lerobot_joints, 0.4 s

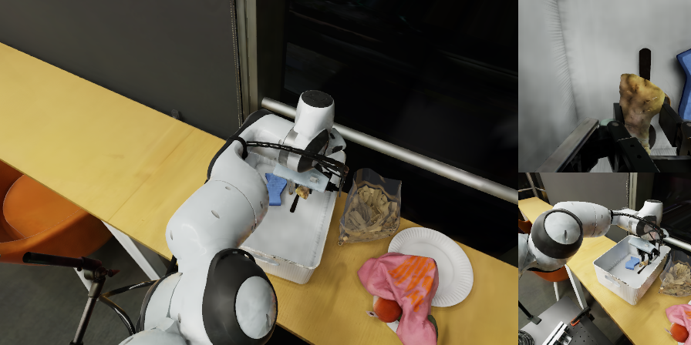R joints 32 71 -48 -55 46 111 -7, 775 101 90, 0 -2 -100, 2 100 -2, 41. Camera 231 -3 918, 53 24 -81, 41 -91 -1
{"j1.pos": 31.6, "j2.pos": 71.1, "j3.pos": -47.6, "j4.pos": -55.1, "j5.pos": 46.3, "j6.pos": 110.9, "j7.pos": -6.6, "grip.pos": 46}

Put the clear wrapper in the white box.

{"j1.pos": 30.9, "j2.pos": 72.9, "j3.pos": -45.9, "j4.pos": -55.4, "j5.pos": 47.9, "j6.pos": 113.3, "j7.pos": -8.0, "grip.pos": 0}
